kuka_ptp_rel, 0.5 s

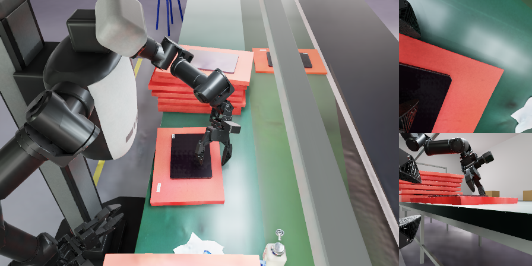R joints 48 -26 20 -76 -73 4 73, 17 -108 14, 64 77 0, 0 0 -100, 50. L joints -31 45 -51 -107 24 62 -49, 339 109 26, -13 -53 -84, -88 -32 34, 92. Camera 341 -747 1013, -4 73 -68, 100 6 0

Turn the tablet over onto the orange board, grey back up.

R: GRIP(50.0)
L: PTP_REL {A1 1.87, A2 1.18, A3 0.01, A4 -3.50, A5 0.49, A6 0.59, A7 0.91}
